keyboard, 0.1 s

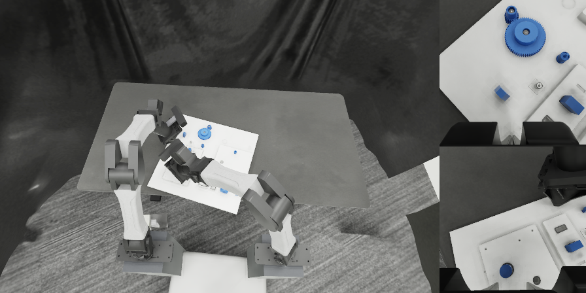R -142 906 383, -52 75 41, 62 0 78, 36. L -203 941 547, 45 86 23, 45 0 -89, 3. Camera 961, 1 87 49, 100 -1 0

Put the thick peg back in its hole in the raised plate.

R> f2 L> d1
